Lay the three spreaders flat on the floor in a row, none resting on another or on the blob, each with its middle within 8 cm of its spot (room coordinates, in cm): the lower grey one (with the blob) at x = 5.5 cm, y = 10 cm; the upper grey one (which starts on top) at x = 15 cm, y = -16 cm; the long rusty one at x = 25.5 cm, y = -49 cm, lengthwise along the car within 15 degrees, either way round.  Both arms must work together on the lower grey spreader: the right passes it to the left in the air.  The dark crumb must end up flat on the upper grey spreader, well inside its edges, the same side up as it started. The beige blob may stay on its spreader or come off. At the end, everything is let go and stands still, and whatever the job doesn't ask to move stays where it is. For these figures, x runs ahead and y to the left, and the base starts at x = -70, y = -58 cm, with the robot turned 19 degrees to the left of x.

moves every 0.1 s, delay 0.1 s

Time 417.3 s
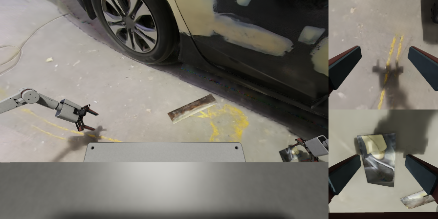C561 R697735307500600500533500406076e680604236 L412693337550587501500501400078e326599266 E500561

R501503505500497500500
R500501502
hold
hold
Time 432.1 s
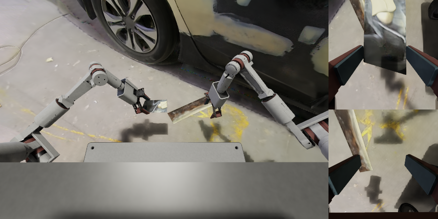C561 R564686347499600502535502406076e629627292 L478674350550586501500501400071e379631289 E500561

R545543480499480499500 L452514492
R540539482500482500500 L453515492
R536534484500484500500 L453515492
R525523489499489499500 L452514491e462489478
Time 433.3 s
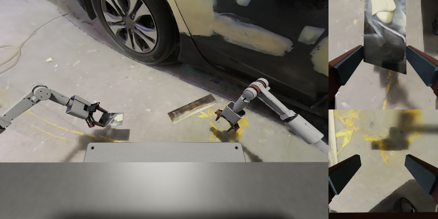C561 R584705338499600501565501424076e647627277 L420690339550586501500501400071e340619262 E500561

L469509495
L480506496e489490494
L488504497e492492497
L494502499
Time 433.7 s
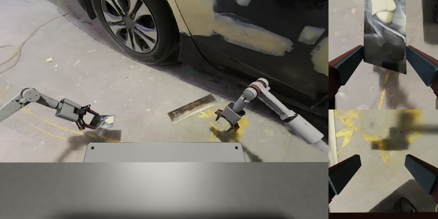C561 R584705338499600501565501424076e647627277 L411693338550587501500501400071e335615258 E500561

L498501500
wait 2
B504504495
B507508491
B510511487
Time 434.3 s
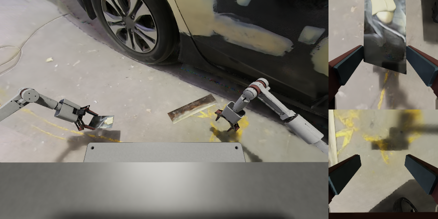C561 R584705338499600501564501424076e647627277 L411693338550587501500501400071e334614259 E500561

B513513485
B513513484
B514513483
B514513483
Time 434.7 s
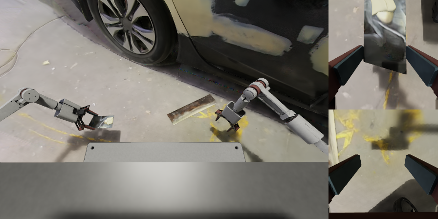C561 R582703335499600501564501423076e645624273 L409691335550587500500501400071e333612256 E500561

B514513483
B513513483
B513513483
B513513483
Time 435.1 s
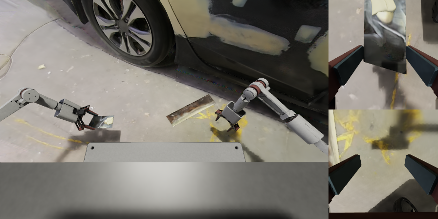C561 R583706336499600501564501423076e646627275 L410693337550587501500501400071e334614257 E500561

B513513483
B514513483
B514513484
B514513484
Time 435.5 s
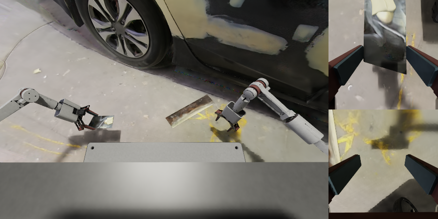C562 R583707334499600501564501423076e645628272 L410695335550587500499501400071e333616256 E500561

B513513483
B513513483
B513513483
B513513483
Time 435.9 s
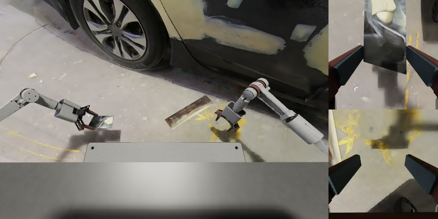C561 R582707336499600501564501423076e644629275 L409695337550587500500501400071e332616258 E500561

B513514483
B513514483
B514514483
B510510488
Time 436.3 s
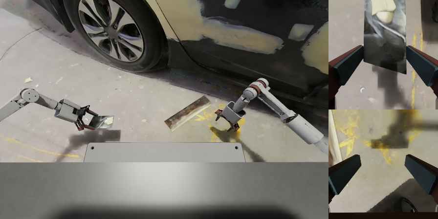C562 R582706337499600501565501424076e646627276 L409694337550587501500501400071e333615256 E500561

B507506492
hold
hold
hold
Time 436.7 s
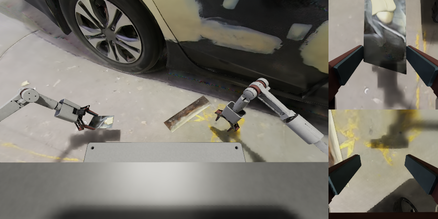C562 R581709328499600501564501423076e644630266 L408697329550587500499501400071e331618250 E500561

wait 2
R497503504
R494504509
R490506515501496500500
R488508520501493500500
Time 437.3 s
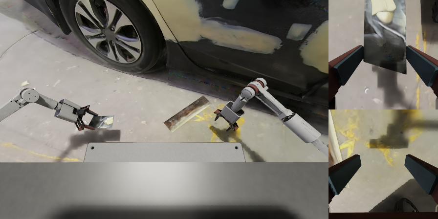C562 R580711330500600501565501424076e642630268 L408697329550587500499501400071e331618250 E500561

R485509523503481500500
R484509526505470501500
R485510526506468500460
R485510526506468499460e486503510
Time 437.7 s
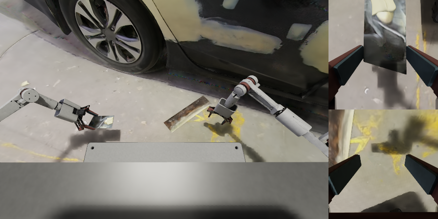C562 R573715341498600507589505455067e637630275 L408697329550587500499501400071e331618250 E500561

R484510525506467498460e483505508
R482509526506468498460
R484510525506468497473
R485509526506468497487e483504507
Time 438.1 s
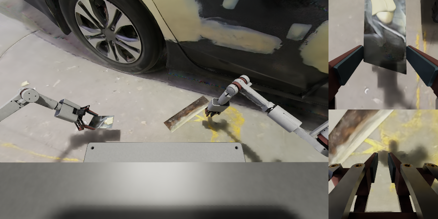C562 R567719353496599515600503504004e632630279 L408697329550587500499501400071e331618250 E500561

R485510526506468496500e480508504
R481511524506468496505
R483510525507468495505
R485509526508468494505
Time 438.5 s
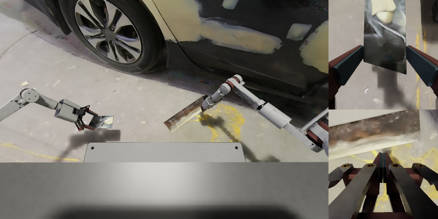C562 R560723364493597522585494552001e625631283 L408697329550587500499501400071e331618250 E500561

R485510526507469493500e478505505
R484510526507469492500e474508503
R481511523507469493500
R483511524508469492500
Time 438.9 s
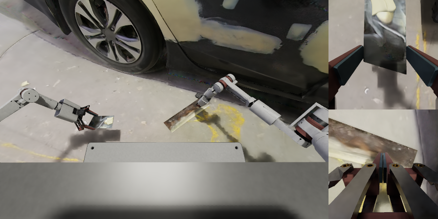C562 R553728375492595529549478584001e617630287 L408697329550587500499501400071e331618250 E500561

R484510526508469491500
R484510525508469490500e474503505
R484511525508470490500e470506502
R482515522508471490500
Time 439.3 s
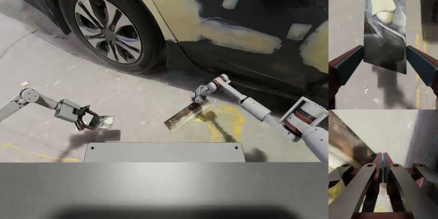C562 R547731387490592537501463593001e608629291 L408697329550587500499501400071e331618250 E500561

R486514521506478492500
R489513518504486494500
R491509512502493497500e472504499
R493506507e476506495
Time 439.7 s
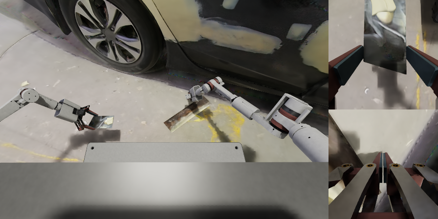C562 R543736395489590541475457587001e598629293 L408697329550587500499501400071e331618250 E500561

R495504502
R498502500
hold
hold
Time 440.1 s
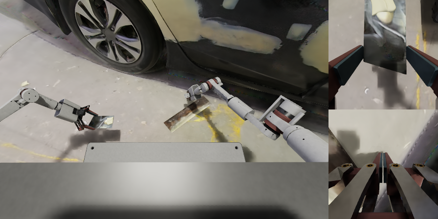C562 R541737395489591541476458587001e594630292 L408697329550587500499501400071e331618250 E500561

R503501497
R505502495
R507503494
R507503494e503510488
R505502497e500508490
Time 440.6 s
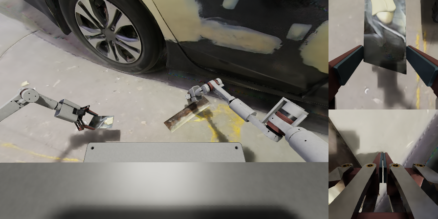C562 R544738393489590541475457587001e595632291 L408697329550587500499501400071e331618250 E500561

R500501497
hold
hold
hold
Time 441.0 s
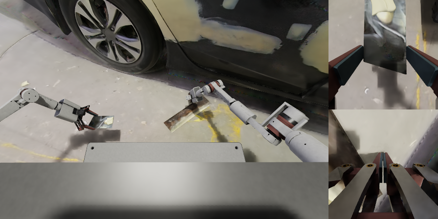C562 R544738392488591541475458587001e595633289 L408697329550587500499501400071e331618250 E500561

R501502500
R501504500
R502504499
R501503499
R501503499
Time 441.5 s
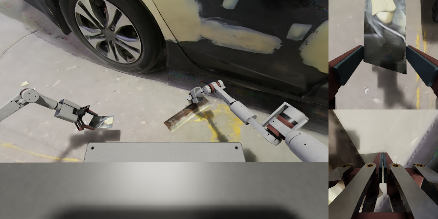C562 R545739392489591541476457587001e595633289 L408697329550587500499501400071e331618250 E500561

R503503499
R502502499
R502502498e498504495
R502503498e498505494
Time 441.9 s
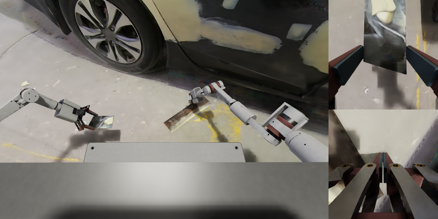C562 R545740392489590541475457587001e595634288 L408697329550587500499501400071e331618250 E500561

R501503498
R502503499
R500500500
R500500500
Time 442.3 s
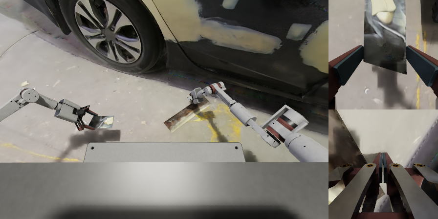C562 R546740392488590541476457587001e595634287 L408697329550587500499501400071e331618250 E500561

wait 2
R503501498
R505501496
R510501493
R515502490
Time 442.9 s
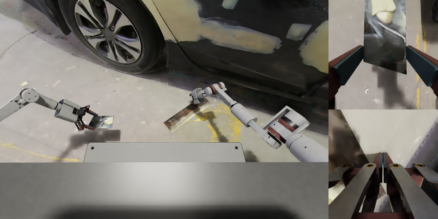C562 R546740391488590541475457587001e597635286 L408697329550587500499501400071e331618250 E500561

R516501489500504500500
R517501488500507500500
R516501488500507500500
R516501488500507500500
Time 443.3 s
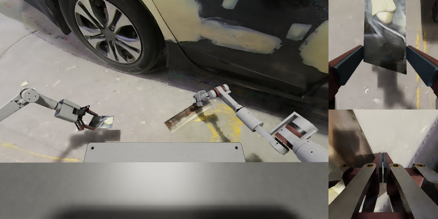C562 R553740386491590542483457589001e604638281 L408697329550587500499501400071e331618250 E500561

R515502487500507500500
R515502486499507499500
R515501486499507499500
R514501487500507500500
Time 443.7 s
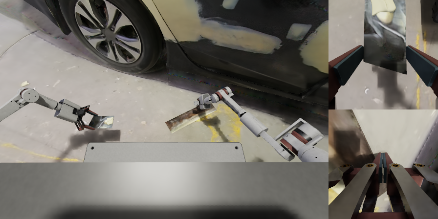C562 R559740380496590542492457590001e608640276 L408697329550587500499501400071e331618250 E500561

R514501486500507500500
R514502485500507500500
R513501485500507500500
R512501485500507500500
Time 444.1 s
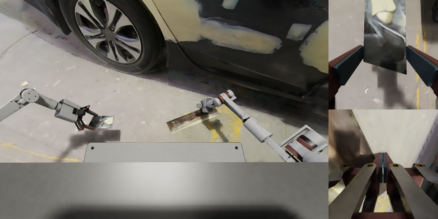C562 R565740375500590543502457590001e612642270 L408697329550587500499501400071e331618250 E500561

R512501484500507500500
R511501483500507500500e511502490
R511501483500507500500e510502490
R512501484500506499500
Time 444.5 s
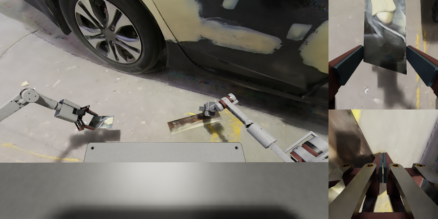C562 R569740368505590543512457589001e615644265 L408697329550587500499501400071e331618250 E500561

R510502483499506500500
R509501483500507500500
R509500483500507500500
R508501482499507500500
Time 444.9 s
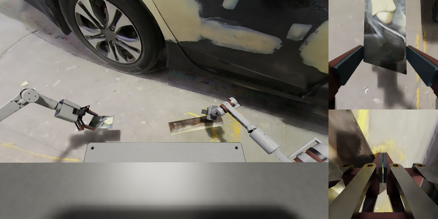C562 R573740361509590542521457588001e618645260 L408697329550587500499501400071e331618250 E500561

R509502482500507500500
R508501482500507500500
R508501481500507500500
R507501482500507500500
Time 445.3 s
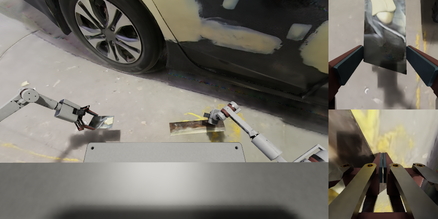C562 R577740354514590541531457585001e619647254 L408697329550587500499501400071e331618250 E500561

R506502481499507500500
R505501481499507500500
R505501481500507500500
R505501481500507500500
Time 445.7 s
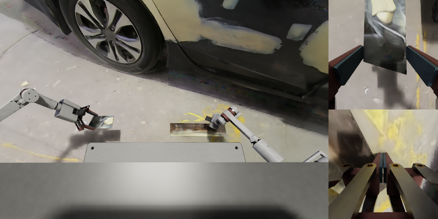C562 R579740347518590539540457581001e619648249 L408697329550587500499501400071e331618250 E500561

R504501482500506500500
R503502484500505500500e504501493
R501498491e504499499
R500494499
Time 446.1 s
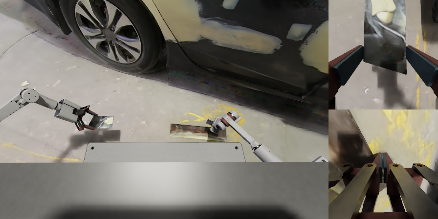C562 R580740341521590537546457578001e620649246 L408697329550587500499501400071e331618250 E500561

R500487504
R500482506
R500488505
R500497502
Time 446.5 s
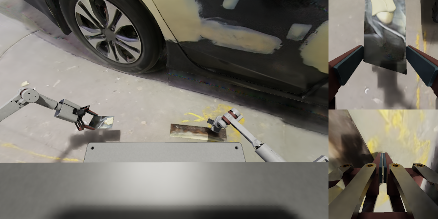C562 R580735342521591537546458578001e621648247 L408697329550587500499501400071e331618250 E500561

hold
hold
R495496500
R491493499
R477493499499504504500
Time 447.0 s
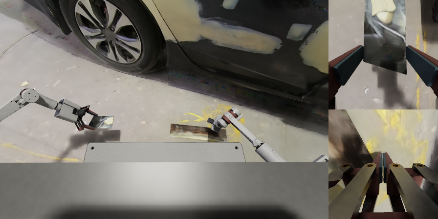C562 R580734341521591536546458578001e620648247 L408697329550587500499501400071e331618250 E500561

R464494498499507508500
R451497498498514515500
R444500496496520521500
R441500496495522522500
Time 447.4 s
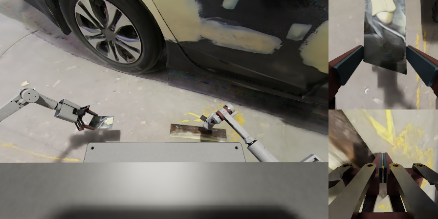C562 R560732341508595531568472568001e611650249 L408697329550587500499501400071e331618250 E500561

R441500495493522521500e471503505
R465500497496512512500e491499510 Le500500500
R492500501499503503500e507497510 Le500500500
R477500499496510508500
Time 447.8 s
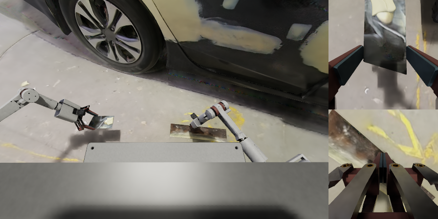C562 R545732339495597524584491554001e603651251 L408697329550587500499501400071e331618250 E500561

R476500499496510508500e491500506 Le500501500
R489500499499502503500e503498508 Le500501500
Re511497509 Le500500500
R477501499496510508500
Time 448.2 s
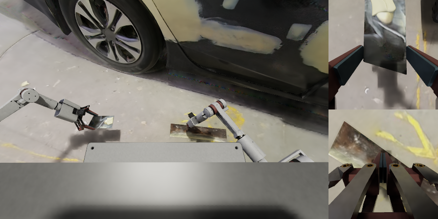C562 R539732338490597521588499547001e602650254 L408697329550587500499501400071e331618250 E500561

R477500499496510508500e491500505 Le500501500
R490499499498503503500e503498508 Le500501500
R476500499494510508500
R477501499495510508500e491499506 Le500500500
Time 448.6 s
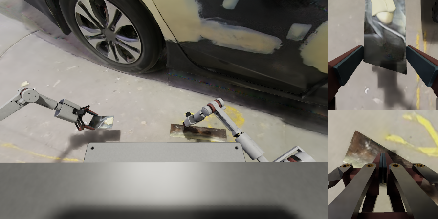C562 R531732338483597518593510535001e602649256 L408697329550587500499501400071e331618250 E500561

R490500499499502503500e503498507 Le500500500
R501500501e510496509 Le500500500
R476500499495510508500
R476500499495510508500e490499506 Le500500500
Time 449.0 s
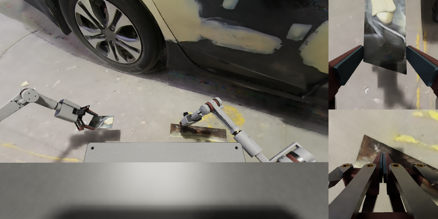C562 R525732338477596515595518527001e602649259 L408697329550587500499501400071e331618250 E500561

R490500499498503502500e502497509 Le500500500
Re509496510 Le500500500
R477501499494509507500
R477501499494509507500e490499506 Le500501500
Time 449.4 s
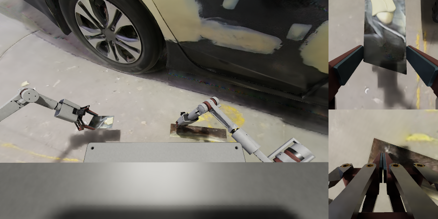C562 R518733337471595512595527514001e601647263 L408697329550587500499501400071e331618250 E500561

R490500499498502503500e501497508 Le500501500
Re508496509 Le500500500
R477502499493510507500
R476501499493510507500e489499505 Le500501500
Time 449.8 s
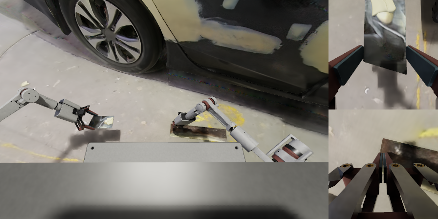C562 R513733337467594510594532508001e600647265 L408697329550587500499501400071e331618250 E500561

R489500499498503502500e501497507 Le500501500
R485507500496505504500
R485507499496505504500e493499505 Le500500500
R494502499e502497507 Le500500500
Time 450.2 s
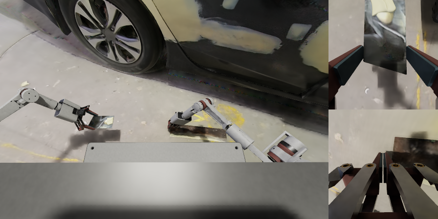C562 R505734336461592507592539497001e596646268 L408697329550587500499501400071e331618250 E500561

Re508496509 Le500500500
R486507499496505504500
R485507499496505504500e491499504 Le500500500
R489505499
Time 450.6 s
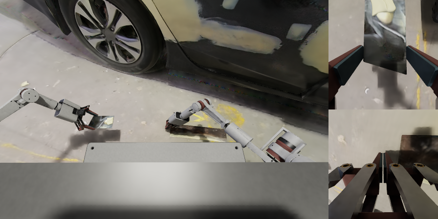C562 R502735336458590505590543491001e596645270 L408697329550587500499501400071e331618250 E500561

R496504500e498498505 Le500500500
R493504500
R495503500
R498501499
